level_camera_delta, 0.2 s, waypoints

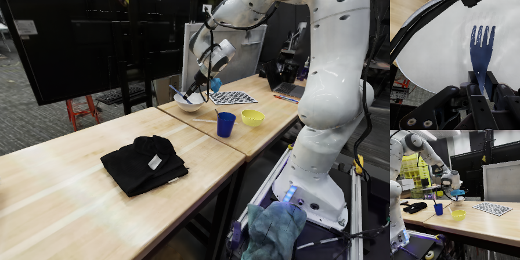R -22 393 979, -56 82 15, -27 -1 -96, 17. Camera 470, 4 52 85, 100 -7 0

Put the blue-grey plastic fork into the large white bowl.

R499510504502499501483
